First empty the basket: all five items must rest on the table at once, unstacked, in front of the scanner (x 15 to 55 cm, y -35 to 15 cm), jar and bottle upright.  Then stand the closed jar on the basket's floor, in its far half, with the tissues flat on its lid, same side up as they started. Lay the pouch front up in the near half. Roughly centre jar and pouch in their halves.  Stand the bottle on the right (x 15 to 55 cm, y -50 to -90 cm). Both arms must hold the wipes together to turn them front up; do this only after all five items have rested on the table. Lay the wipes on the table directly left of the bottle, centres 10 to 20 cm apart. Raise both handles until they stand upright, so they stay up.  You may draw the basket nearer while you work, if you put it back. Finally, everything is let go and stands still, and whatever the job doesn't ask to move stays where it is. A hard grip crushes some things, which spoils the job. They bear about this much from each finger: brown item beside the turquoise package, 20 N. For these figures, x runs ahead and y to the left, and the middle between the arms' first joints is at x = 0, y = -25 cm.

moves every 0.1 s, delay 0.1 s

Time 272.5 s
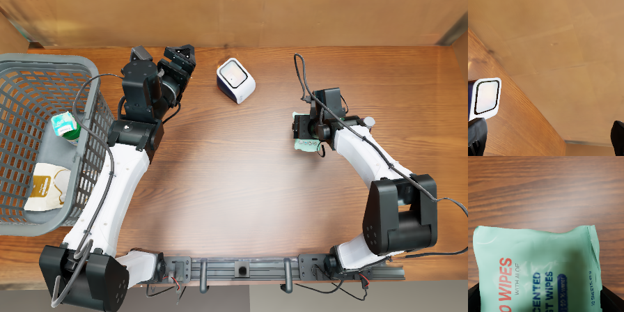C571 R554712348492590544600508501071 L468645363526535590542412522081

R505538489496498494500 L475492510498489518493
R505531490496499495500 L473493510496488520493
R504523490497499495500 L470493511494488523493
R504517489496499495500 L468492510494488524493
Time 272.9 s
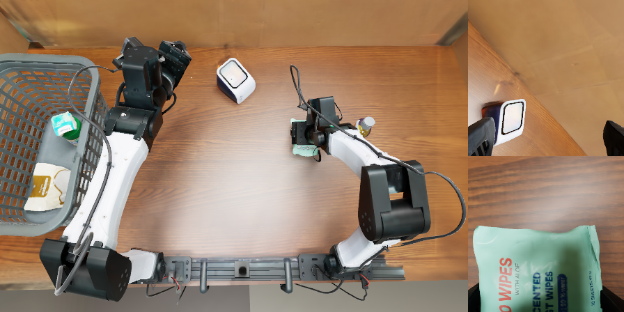C571 R555721347493590543600507501071 L461645366510545589555423533070

R504512490497499496500 L468491509494488525493
R504510492497499496500 L467492508493488525493
R504510491497499496500 L467493507492489525493
R503510492497499496500 L467493506491489525493
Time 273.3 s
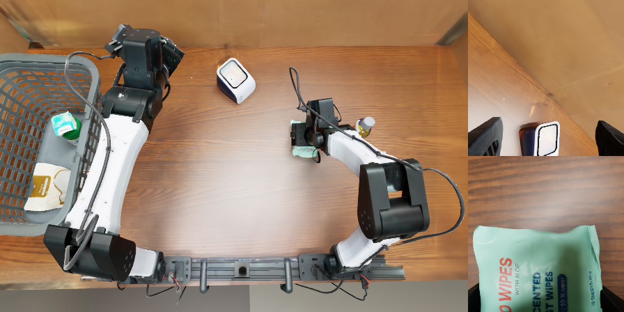C571 R555721347494590542600506502071 L453645369490553584568442545060

R503510492497499497500 L467492505490490525493
R502506495498499498500 L467492505490490525493
R502503497 L468492504490491526493
L468493503489491526493
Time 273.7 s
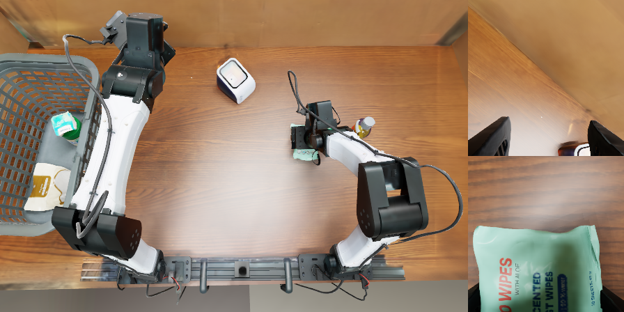C571 R556723345495591540600504503071 L445644371470558576575465556049

L468493501488492525493
L468493501488492525493
L468493501488492525500
L469493500487492525500
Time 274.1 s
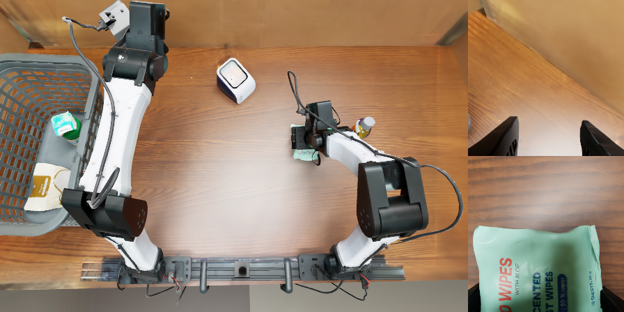C571 R556723345496591540600504503071 L437644373452558566577492563040

L469494499485492525500
L469494499485492525500
L469494499486492524500
L469494498485492524500
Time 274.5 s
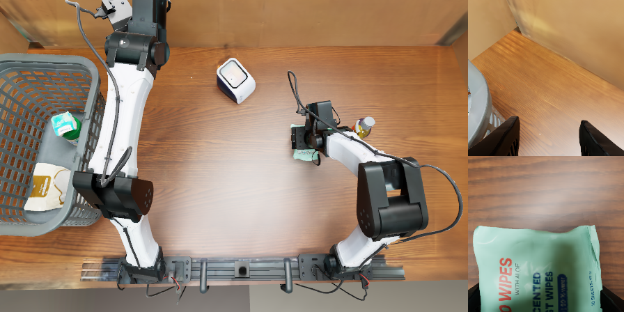C571 R556724345496591540600504503071 L429644374436554554572520567040

L469495497484491524500
L469495497484491524500
L469498498484491524500
L469498498483491524500
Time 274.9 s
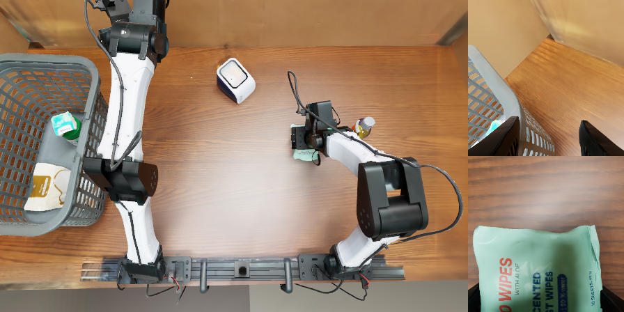C571 R556724345496591540600504503071 L420645375421546541560545566040

L469504499484491521500
L472508500486492518500
L476510501489493515500
L483506499492494512500
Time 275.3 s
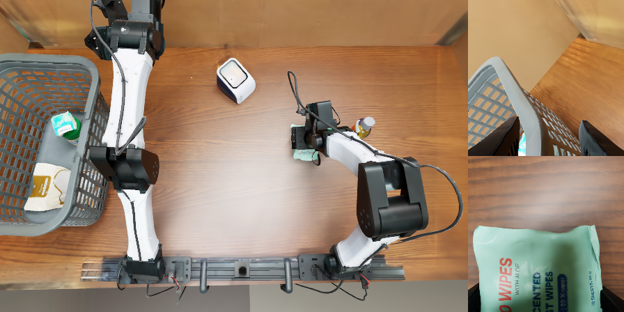C571 R556724345496591540600504503071 L411648377412536530547562563040

L490512496492496509500
L495517496493497506500
L496516493494498504500
L496504491499498503500
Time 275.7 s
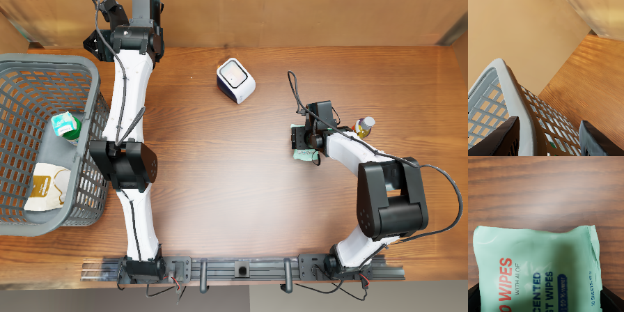C571 R556724345496592540600504503071 L409655378409533526542568559040

L496498489500498503500
L496491487501498502500
L496488487502498502500
L497488488502498502500
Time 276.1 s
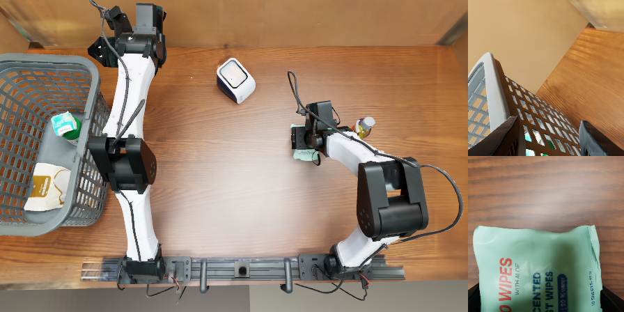C571 R556724345496592540600504503071 L409659378409534526542570558040

L497488489502498502500
L498487490502498502500
L498485490503498502500
L498484490503498502500
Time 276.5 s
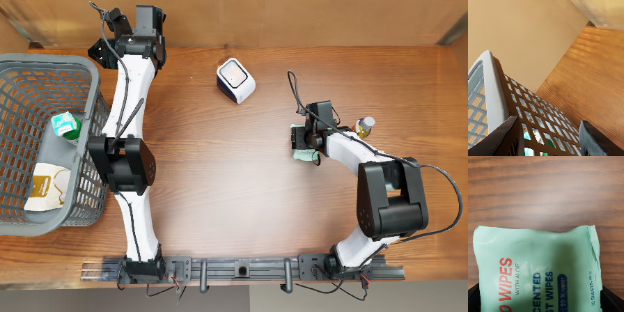C571 R556724345496592540600504503071 L409660377409534525542570557040

L498484490503498502500
L498484490503498502500
L498486492503499502500
L499491495
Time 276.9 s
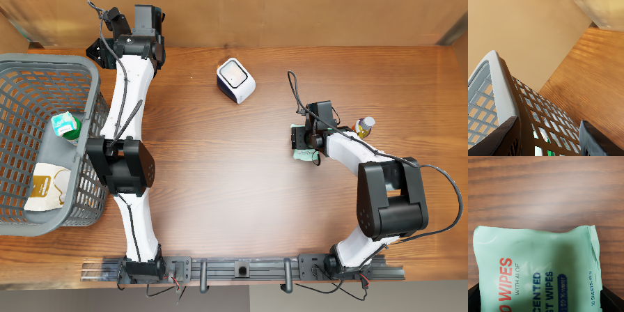C571 R556724345496592540600504503071 L408657376409532525541569560040

L499498498
L500503500
L500504500
L500503501
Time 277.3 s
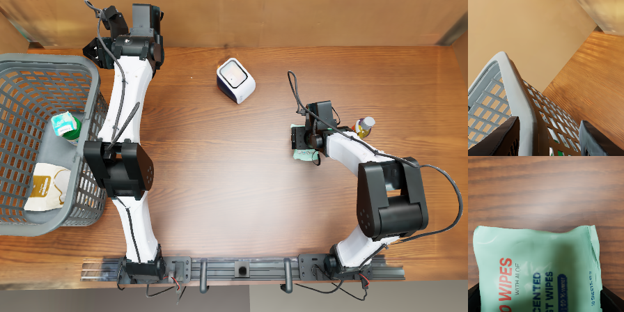C571 R556724345496592540600504503071 L408656375408531525540569560040

hold
hold
hold
R499500500500500500522 L498501495
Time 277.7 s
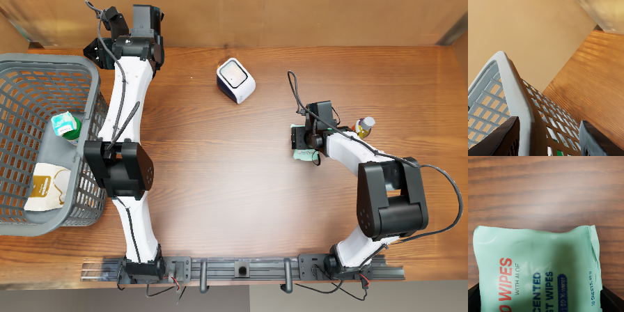C571 R556724345496592540600504503071 L408656375408531525540569560040

R500500500500500500522 L495501490
R500500500500501500511 L493500485498500500500
L493497484
L494497484
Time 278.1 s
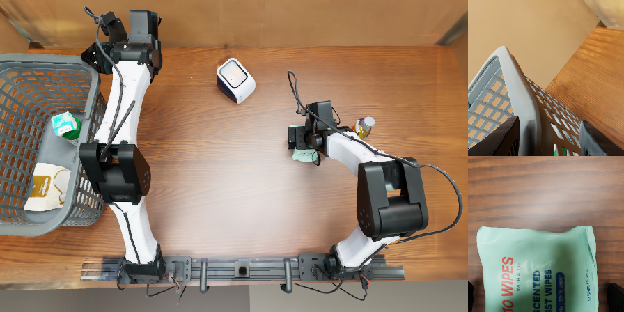C571 R556724345496592540600504503092 L406657371408531524539570560040

L494499485
R500485496 L494500485
R500471493 L494501486498501500500
R499466499503500500500 L497501491
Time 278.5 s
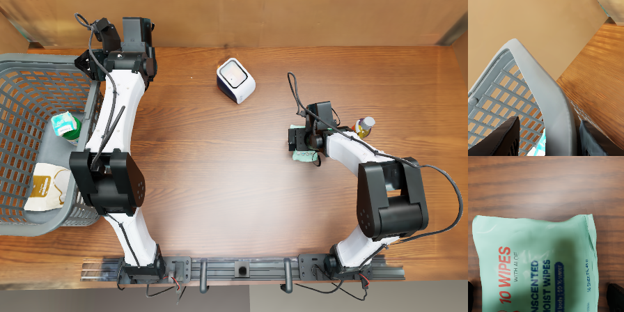C571 R556723340496594534600503502092 L403656366408530524538570561040

R499456503508500500500 L500501495
R499451500509500500500 L499500497
R499454501509500500500 L499499498
R500455496511500500500 L499499498
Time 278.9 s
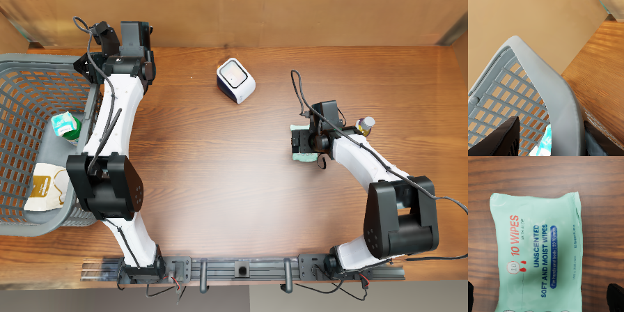C571 R556712337496593538600503502092 L403657365408530524539571559040

R502458488511500499500 L499499498
R503462482510500499500 L499499498
R504464479510501499500 L499498499
R505466477509501498500 L499498499
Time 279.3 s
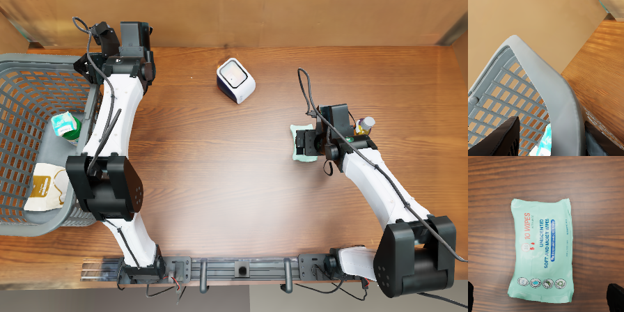C571 R557700332496588547600504503092 L403657365408531525539571559040

R505468478508501498500 L499498499
R505466479509501498500 L499498499
R505467478509501498500 L499498499
R505469479509501498500 L499498499
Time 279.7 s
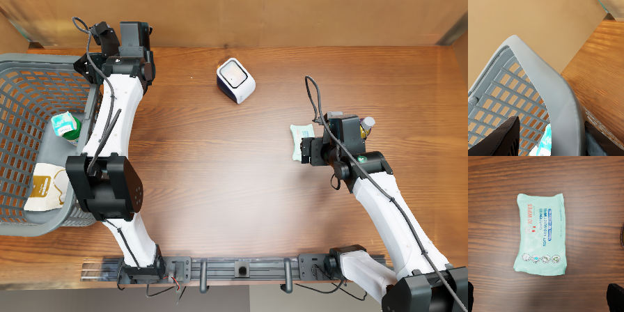C571 R558690323496585553600503503092 L403657365408531525540571559040

R504478487507501498500 L499498499
R504483490505502498500
R504486489504502498500
R504484490505502499500 L499498499
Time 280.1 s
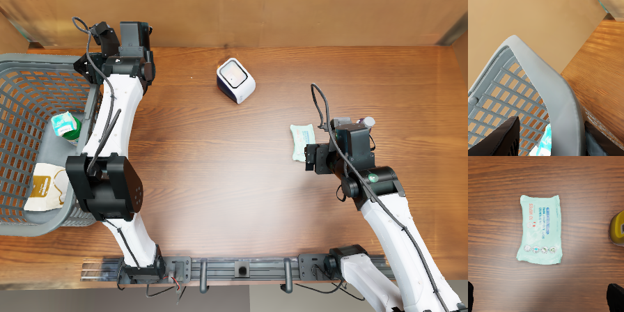C571 R558684319497582557600502502092 L403657365408531525540571558040

R504484492505501499500
R503488493504501498500
R503489495504501498500
R503488495504501499500
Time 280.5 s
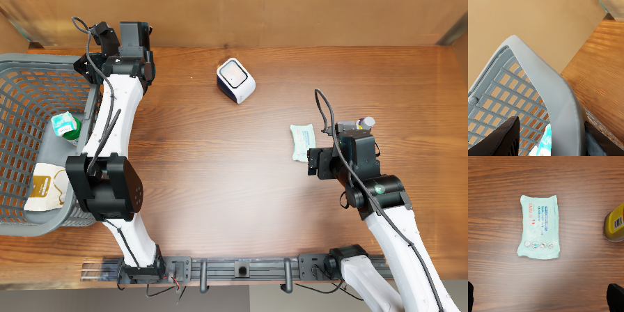C571 R559681316498580560600501502092 L403657365408531525540571558040

R503489495504501499500
R502488496504501499500
R502490497503501499500
R502492499503501499500
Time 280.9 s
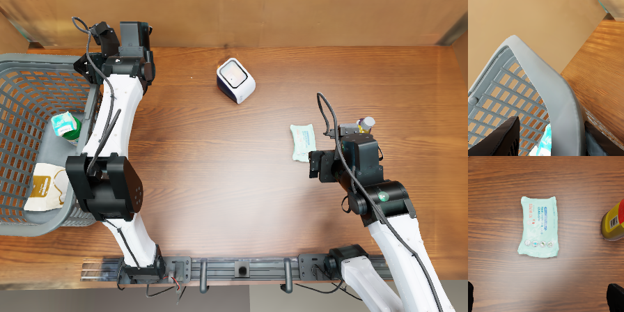C571 R559679314498579561600501502092 L403657365408531525540571558040

R502492501503501499500
R502492501503501499500
R502493501
R502493501503501499500
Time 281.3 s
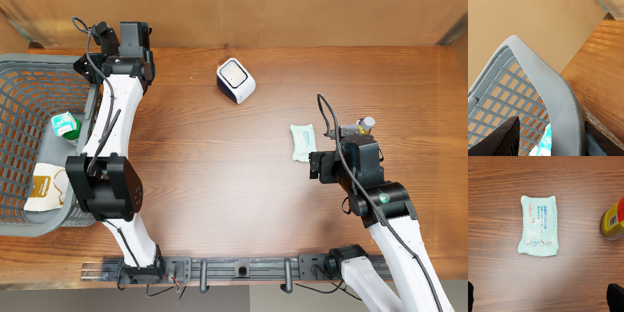C571 R559679314498579561600501502092 L403657365408531525540571558040

R501494501
R500495502
R500496502
R500497502
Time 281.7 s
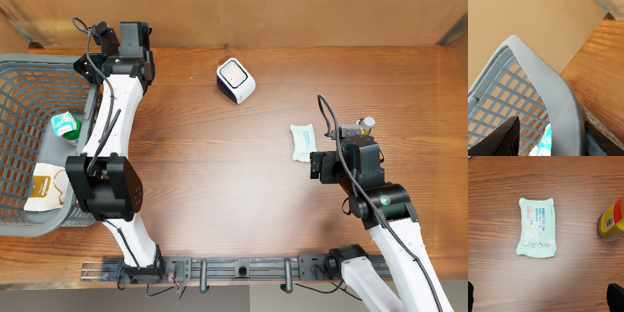C571 R560678314499578562600500501092 L403657365408531525540571558040

R500497501
R499497501
R499497501
R499497501
R500497501
R500497501
R500498501
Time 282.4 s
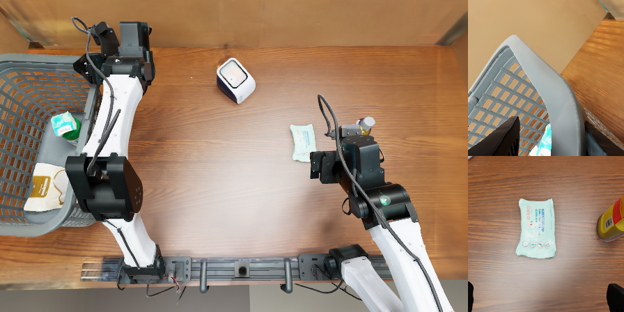C571 R560678314499578563600500501092 L403657365408531525540571558040

L500495499
L500491499
L500487499
L500482501
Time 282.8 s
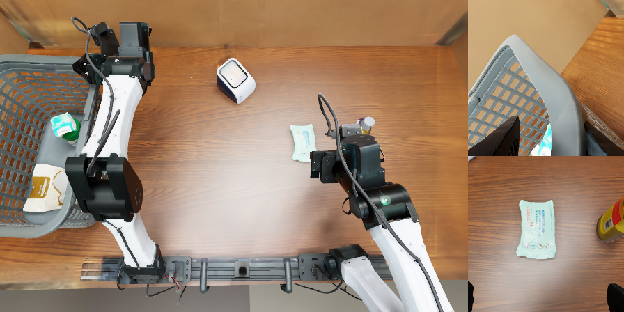C571 R560677314499578563600500501092 L403657364408531524539572557040

L499477502502500501500
L500473503503501502500
L501470504504501502500
L502467505505502503500
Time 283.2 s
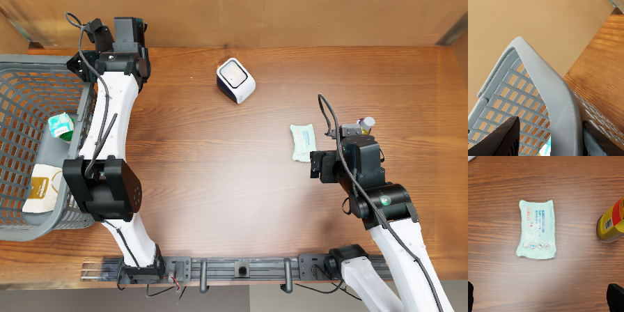C571 R560677314499578563600500501092 L401652363408531522538574555040

L503471505506502502500
L504479504505502501500
L505483504505501501500
L504483504506501500500
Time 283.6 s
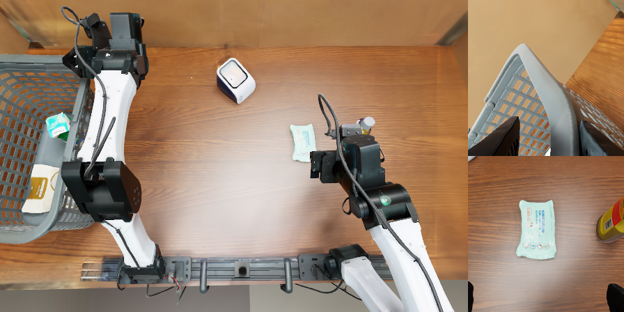C571 R560677314499578563600500501092 L401650363407530523537575554040

L505483504506501500500
L505484504506501500500
L504491503504501500500
L502504503
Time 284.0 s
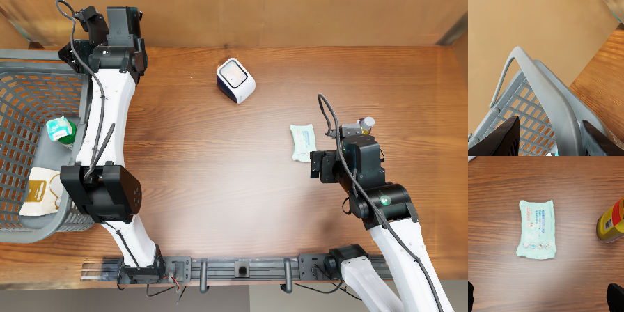C571 R560677314499578563600500501092 L401643363407527525537571560040

L502514506497502499500
L502516507496502499500
L502517506496502498500
L503517506495502498500
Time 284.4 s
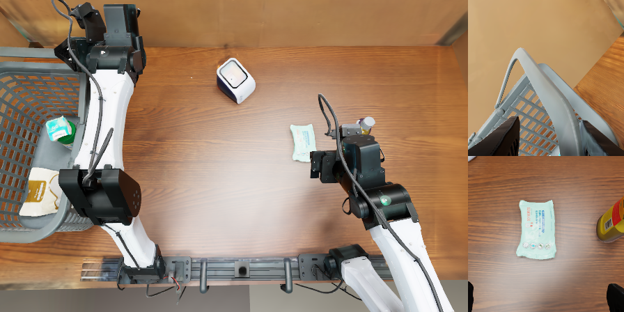C571 R560677314499578563600500501092 L401641363407526525536570562040

L503517506495502498500
L502516506496502498500
L502514506497502498500
L502511504498502498500
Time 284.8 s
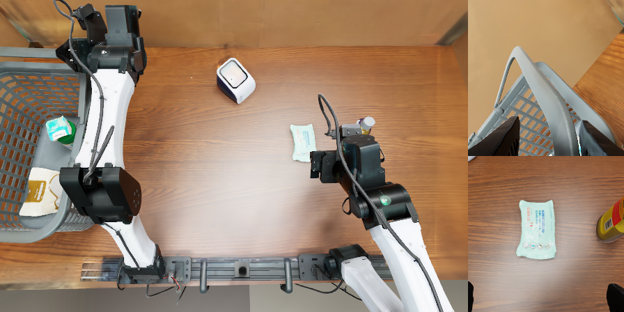C571 R560677314499578563600500501092 L401643363407527524536571560040

L502507503
L502505502
L501502501
hold
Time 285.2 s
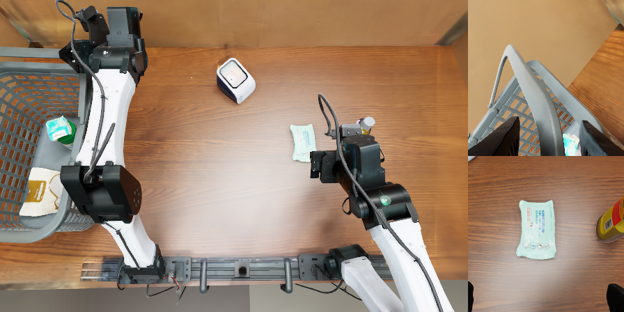C571 R560677314499578563600500501092 L402645364407528525538572558040

hold
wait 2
L506500509501499499500
L512500517501499498500
L515501523505499497500
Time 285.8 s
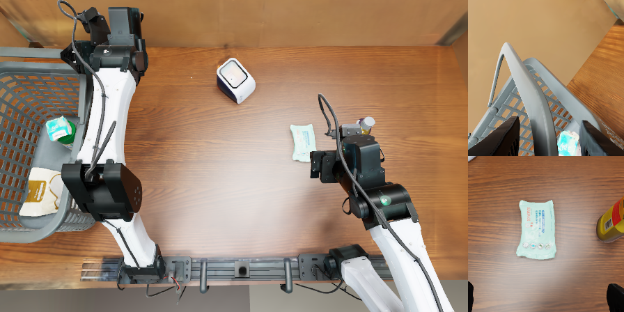C571 R560677314499578563600500501092 L402648366408531523538575554040

L517499523509499497500
L511504514510498498500
L505511507509498499500
L500514500507499500500
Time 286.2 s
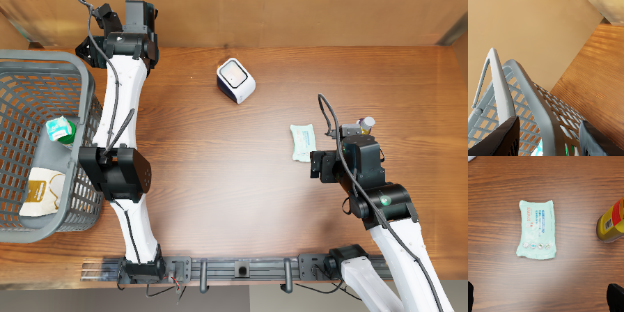C571 R560677314499578563600500501092 L406652372408532524540571558040

L498516493
L495499485
L493480480504499501500
L494470483505499501500
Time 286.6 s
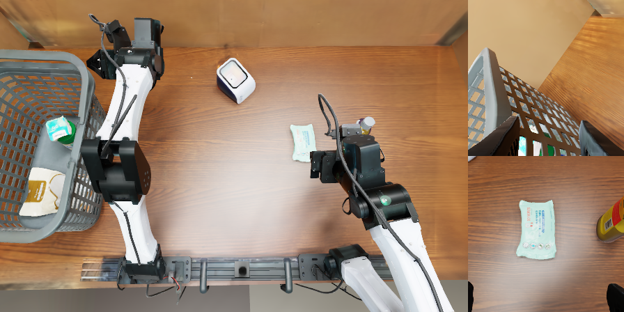C571 R560677314499578563600500501092 L407664371409533524541572556040

L492471484505499501500
L491478485504499501500
L490481484
L489481484
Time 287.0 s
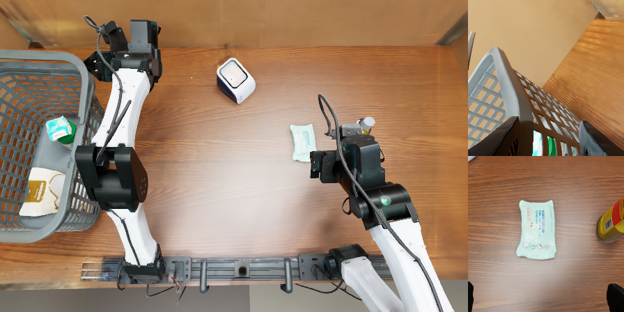C571 R560677314499578563600500501092 L406661369409532526541571558040

L488482483
L486484482
L486484482501497502500
L489484487
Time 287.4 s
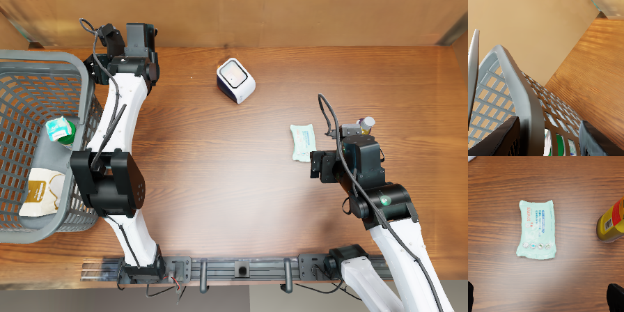C571 R560677314499578563600500501092 L404661366409532525541571557040

L493484490
L493484491
L493484491
L493484491
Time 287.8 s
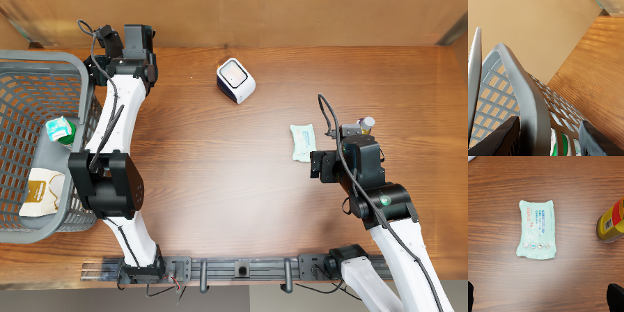C571 R560677314499578563600500501092 L404661365409532525540572557040

L495484493
L499487496
L499490496
L498492497
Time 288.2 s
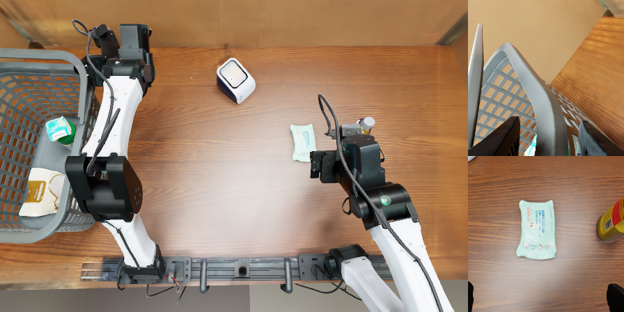C571 R560677314499578563600500501092 L403658364408532525540571558040

L498494498
L499496498
L499498499
L499498499
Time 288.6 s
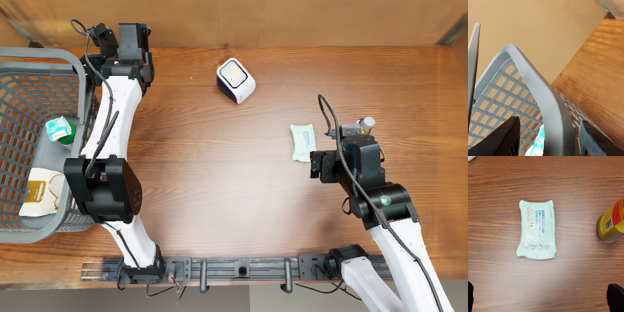C571 R560677314499578563600500501092 L403657364408531525540570559040

L499498499
hold
hold
hold
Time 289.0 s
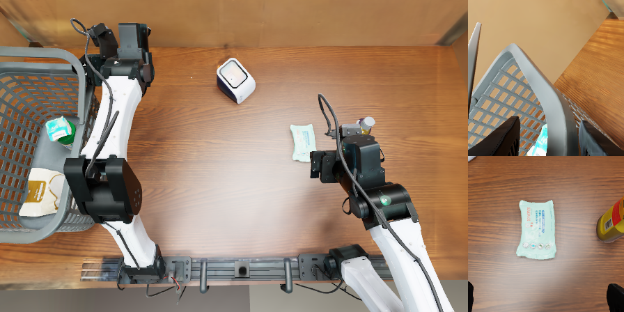C571 R560677314499578563600500501092 L402657364408530524539571559040

L499496500
L499492500
L499487500
L500482502
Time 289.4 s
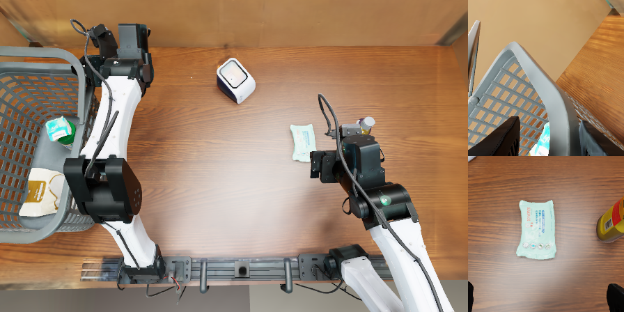C571 R560677314499578563600500501092 L402657363408531523538572557040

L499477502502501500500
L499475502502501501500
L498468503504501502500
L499463503505501503500
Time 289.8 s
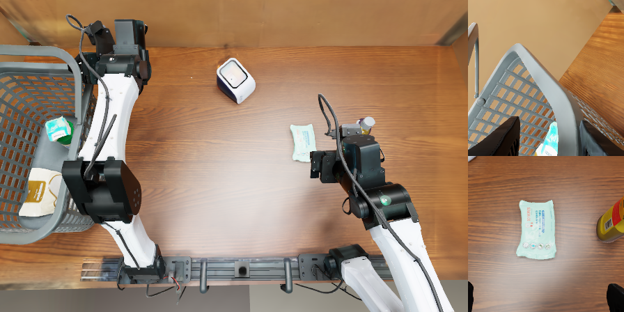C571 R560677314499578563600500501092 L401653362408532523539574555040

L500468503506501503500
L500479501503500503500
L501490502
L501495503
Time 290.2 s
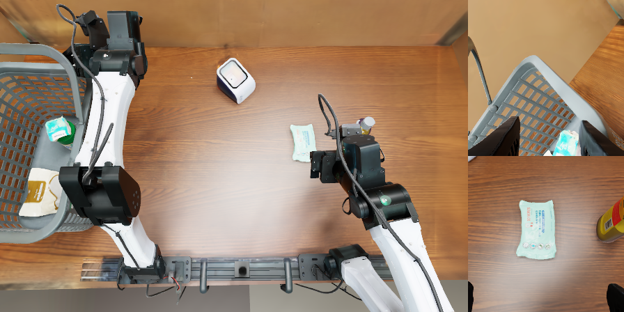C571 R560677314499578563600500501092 L401646362407528524537573558040

L501496504
L501497504
L502498504
L502500504
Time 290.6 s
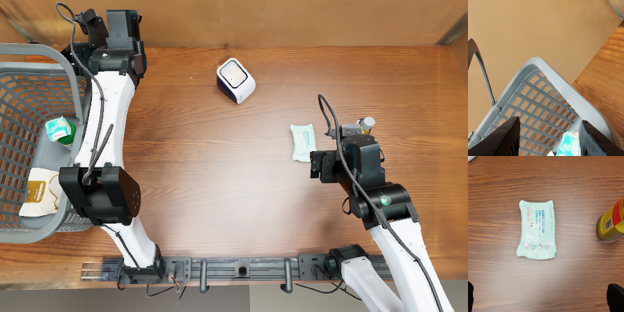C571 R560677314499578563600500501092 L401645362407527524536573558040

L502502504
L502503503
L502505503
L502505503
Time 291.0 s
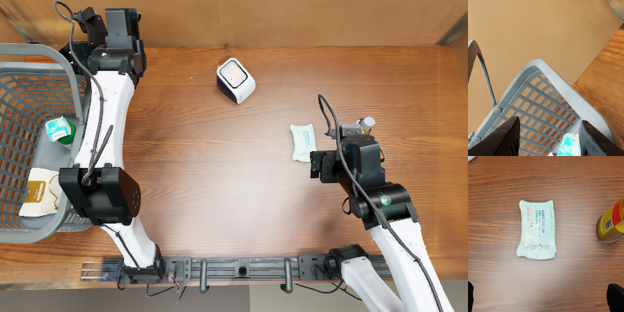C571 R560677314499578563600500501092 L401644363407527524536572559040

L501505503
L501505503
L501505502
L501505502
L501505502
L501505502
L501505502
L501505502
L501504502
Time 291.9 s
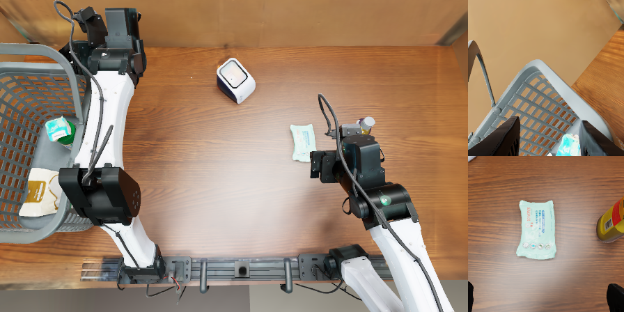C571 R560677314499578563600500501092 L401644363407527525537572559040

L501504501
L500503501
hold
hold
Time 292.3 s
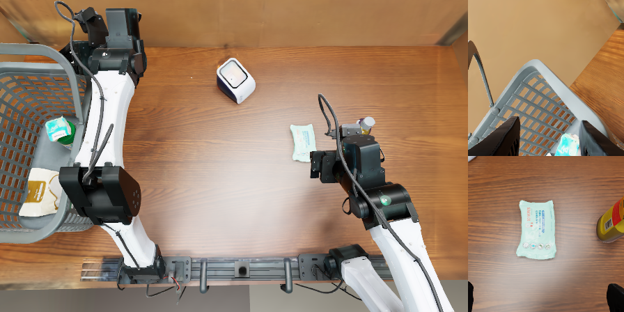C571 R560677314499578563600500501092 L401645363407528525537572559040

hold
L506501508501500498500
L512502517501500497500
L515504523505499496500
L517506523508499496500
L511512514509499497500
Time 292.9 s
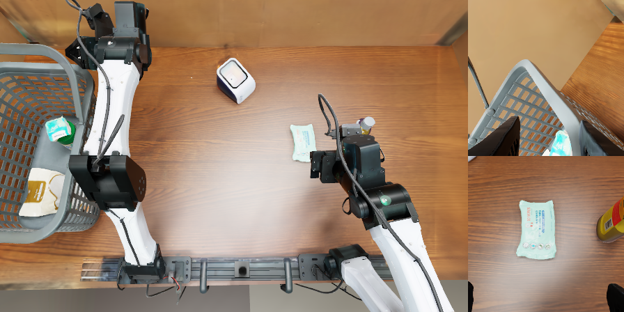C571 R560677314499578563600500501092 L405648369408531523539574555040

L505518506508499498500
L500520498505499499500
L499519491
L496503485
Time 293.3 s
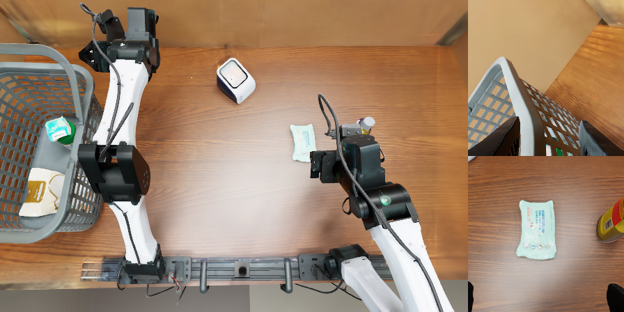C571 R560677314499578563600500501092 L406660372408532524540572556040

L493488480504499500500
L495479482505499501500
L493479483504499501500
L491484483503499501500
